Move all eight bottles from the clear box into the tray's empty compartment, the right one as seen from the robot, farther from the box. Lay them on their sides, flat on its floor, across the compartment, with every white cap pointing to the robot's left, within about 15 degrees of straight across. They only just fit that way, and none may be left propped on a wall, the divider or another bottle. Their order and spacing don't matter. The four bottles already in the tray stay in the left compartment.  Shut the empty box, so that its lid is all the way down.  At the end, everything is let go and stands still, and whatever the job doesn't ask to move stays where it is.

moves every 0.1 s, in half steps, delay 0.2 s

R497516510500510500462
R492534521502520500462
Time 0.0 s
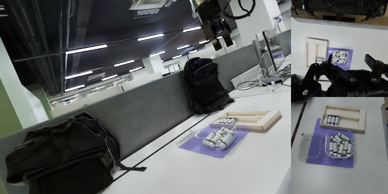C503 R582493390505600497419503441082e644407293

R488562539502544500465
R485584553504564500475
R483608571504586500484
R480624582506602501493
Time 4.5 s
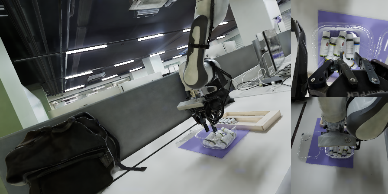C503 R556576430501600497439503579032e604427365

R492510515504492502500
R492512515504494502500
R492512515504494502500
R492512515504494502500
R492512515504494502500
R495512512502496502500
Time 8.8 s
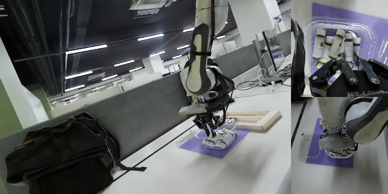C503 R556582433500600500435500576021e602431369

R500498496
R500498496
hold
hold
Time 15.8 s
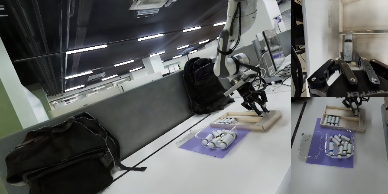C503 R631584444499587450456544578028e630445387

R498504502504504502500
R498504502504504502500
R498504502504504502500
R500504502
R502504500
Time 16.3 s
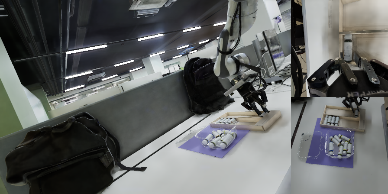C503 R631584444498587450457544579029e630445387

hold
hold
hold
hold
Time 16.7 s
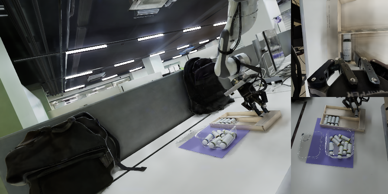C503 R631585444497587451458543580029e630445387

R498496500
R498494500
R498494500
R498494500
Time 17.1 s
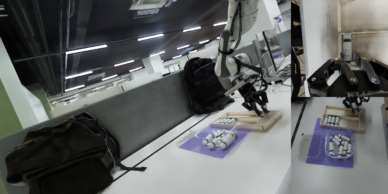C503 R631585444497587452457543580029e630445387

R500496498
hold
hold
hold
hold
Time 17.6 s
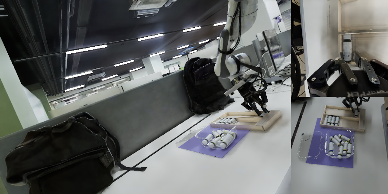C503 R631584444497588452457542580029e630445386

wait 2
R501482508
R502464516
R493434527498500498500
R486412535498500496500
R432418501506502497500
R383436466515504495500
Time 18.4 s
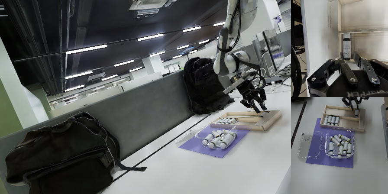C503 R631580446497588453457542580029e629442385

R348452434517504494500
R333460419519504492500
R336464415521502490500
R345464420523504490500
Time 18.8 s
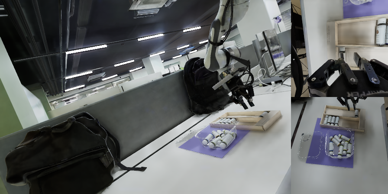C503 R611570443499592460457536583029e622433377

R355472425523502490500
R358480429523502490500
R358492433523502490500
R353500439523502490500
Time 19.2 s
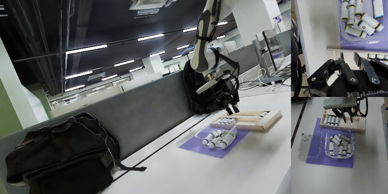C503 R588566433502595469457529585029e614425367

R353516447521502490500
R354530455521502490500
R392556475515502493500
R430582493509504495500
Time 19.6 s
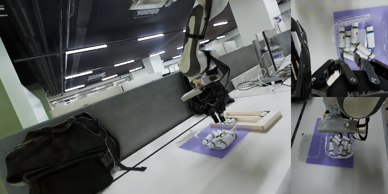C503 R565566422505598479457521588029e606422360

R461588506504504496500
R472582515
R468562519
R460546516
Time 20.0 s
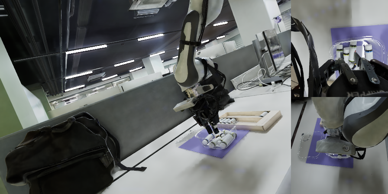C503 R554574417507598484457518588029e599425360

R462530516
R468520515
R476516516
R482514514
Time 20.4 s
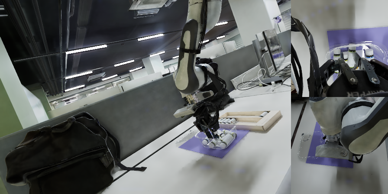C503 R552580417507598484457518588029e596429363

R484514515
R485514513
R487514511
R489512507
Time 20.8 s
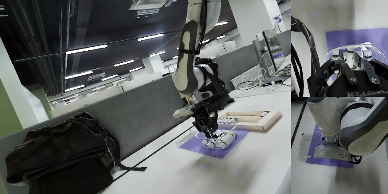C503 R551580418507599484457517589029e596430363

R496506504
hold
R504496500
R504494500
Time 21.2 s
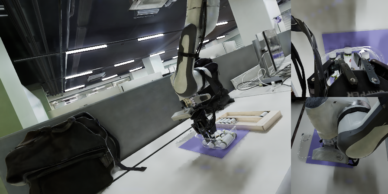C503 R549582419508599485458517589029e595432365

R504494498
R502496496
R503496494
R503496494
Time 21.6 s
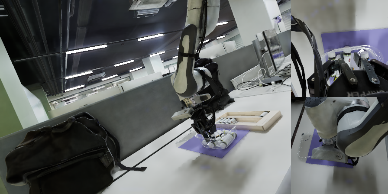C503 R549582420507599485459517589029e595432365

R502496496
R504496496
R504496496
R504496496
R502496496
R502496498
R502496498
R502496498
R502496498
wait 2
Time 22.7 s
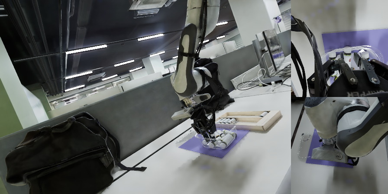C503 R549582419508598484458517589029e595432365

hold
hold
hold
hold
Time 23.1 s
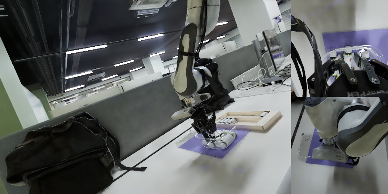C503 R549581419508598484458518589029e595432365

hold
R495516508
R493530513502498498500
R490538515504496496500
R490546517504496496500
R488548519504498496500
R486548521
R486540523
R486532523
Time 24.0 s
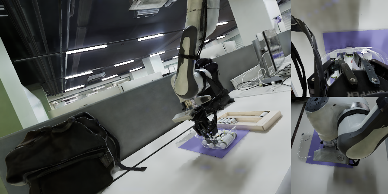C503 R550584418510598484457519588029e594433366

R493520513506500501500
R497510506506500501500
R498506502504502502500
R496504500502502504500
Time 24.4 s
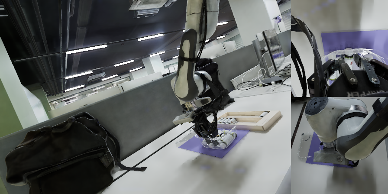C503 R550586418510598484457519588029e593435367

R494504501502502504471
R494502501502502504471
R494502503502502504475
R494504501502502504478
R494504501502502504479
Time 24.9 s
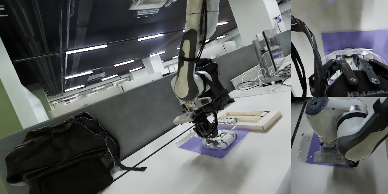C503 R550586418511598484457519588022e593435367

R494504501502502504479
R494504501
R496504502
R496504502
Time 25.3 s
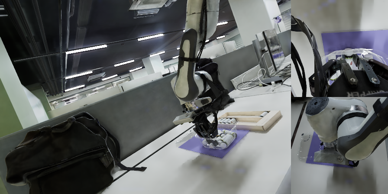C503 R550586418510598484457519588022e593435367

R496504500
R496504500
R498504500
R498502500
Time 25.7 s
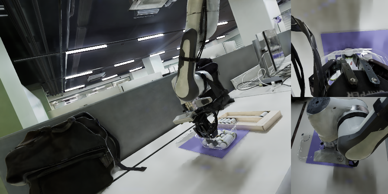C503 R550586419509598484457518589021e593434366

R498502500
R498502500
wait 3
R508482497
R519462492
R526428497502498502490
R534398503506498503490
R561372516508498499490
R586358525510498497490
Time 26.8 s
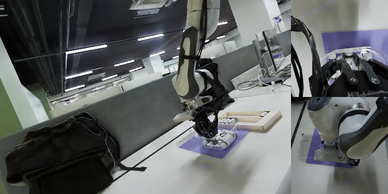C503 R550582419507599485456516588021e596431364

R622400548502498484490
R650450567491498473490
R670482571483500466490
R678500572480500464490
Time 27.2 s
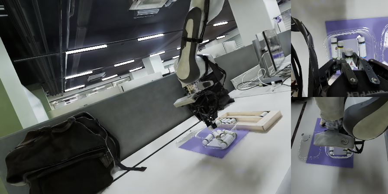C503 R560568424508599489456513589021e602423359

R680506572480500464490
R678508572482498464490
R674524572483498466490
R670538569485498468490
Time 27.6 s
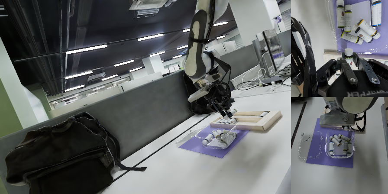C503 R585568433521596481459527587021e606425364

R654546564487498473490
R641548560486498475490
R608534549490498479490
R580520542492498481490
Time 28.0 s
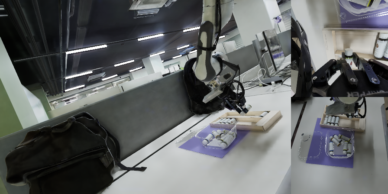C503 R609574441531592475463536585021e607431372

R542498520495498485490
R516482506497500490490
R508474501499500492490
R508474501499500492490
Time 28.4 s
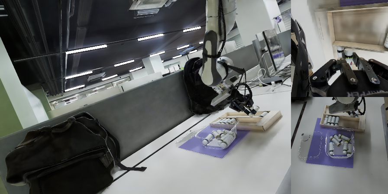C503 R618580445535590473464540585021e608437377

R510474501499500492490
R512474501499500492490
R512474501499500492490
R512474501499500492490
R512474501499500492490
R510480501499502492490
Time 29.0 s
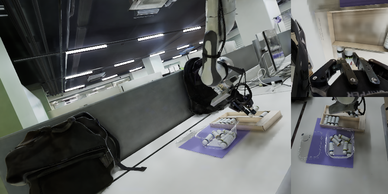C503 R618580445535590473464540584021e608437377

R508486501501502494490
R506496503
hold
R502504500
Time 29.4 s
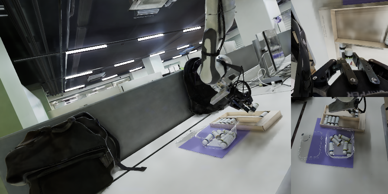C503 R619576445538588472465541584021e608436376

R500504500
R500504500
R500504500
R500504500
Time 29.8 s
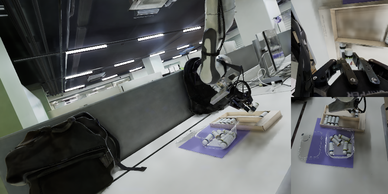C503 R620576445538588472466541584021e608436376

R500504500
R500504500
R500504500
R500504500
R500504500
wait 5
R499516506500498500490
R497530508502494500490
R491538507
R485540507
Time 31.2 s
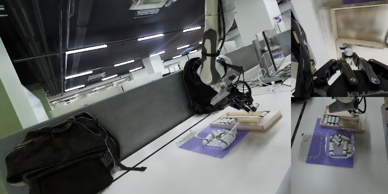C503 R620577444538588472466542584021e607437376

R483540510499498508490
R484536515496500518490
R489530513487502529490
R489526507480502540490
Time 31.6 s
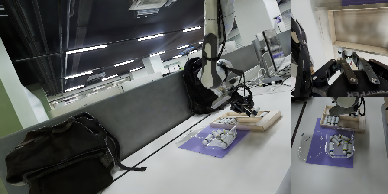C503 R619582444539588472464543583021e606439378

R494522501478502542490
R496516498480502538490
R492510499487500527490
R486504501492498519490
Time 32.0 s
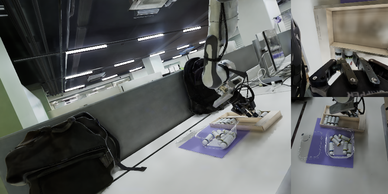C503 R619585444527590465460543581021e611442381

R488496495495498510514
R493488489497498506507
R493488489500498504507
R493488491
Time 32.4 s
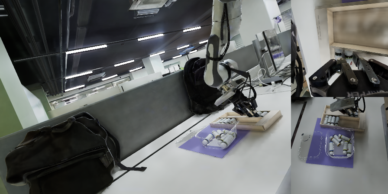C503 R620586445522590463458543580025e614443383

R493490489
R493490489
R495490489
R495490491
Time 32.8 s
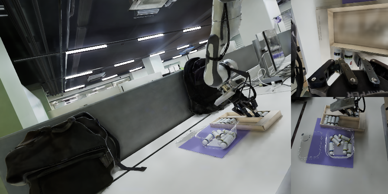C503 R620586444522590463458543579028e614442383

R495492493
R496494498
hold
hold
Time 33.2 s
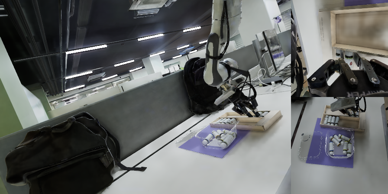C503 R620584443522590463457543579028e614441382

R500506502
R500506502
R500504502
R500504504
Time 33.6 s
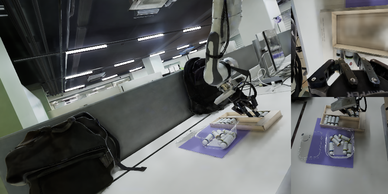C503 R619584443521590463456543579028e614440381

R500502504
R500502502
R498502502
R498502502
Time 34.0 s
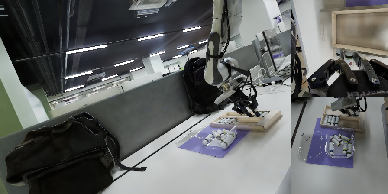C503 R619584443521591463456542579028e615440382

R498502502
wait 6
R497484508
R493466513498500500500
R482438520
R472414521496500502500
R429410491511498511500
R390418459524496521500
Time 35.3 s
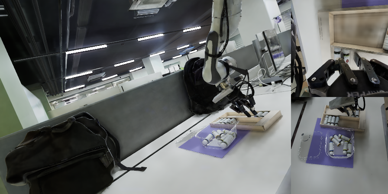C503 R618581446520591464456541580028e615439381

R360428430534492525500
R352432411540490526500
R353444405542490526500
R357454405542490524500
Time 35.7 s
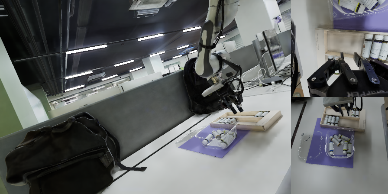C503 R601572447510597476450526583028e614431373

R362470410542492524500
R366482416540492522500
R365500424540494522500
R364512434538492520500
